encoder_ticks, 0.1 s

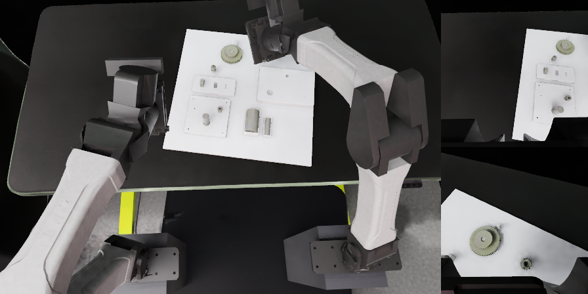R joints 19 124 97 -23 0 0, 510 -79 73, 62 20 -76, 31 -95 0, 49. L joints -17 66 53 -34 -12 -11, 295 188 160, 70 1 -71, -1 -100 -2, 25. Camera -8 54 786, 35 -1 -94, -4 -100 0
2259,3456,3152,1791,2049,2052,49,1851,2800,2652,1665,1908,1918,25

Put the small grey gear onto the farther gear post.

2250,3420,3104,1828,2044,2051,49,1851,2800,2652,1665,1908,1918,25
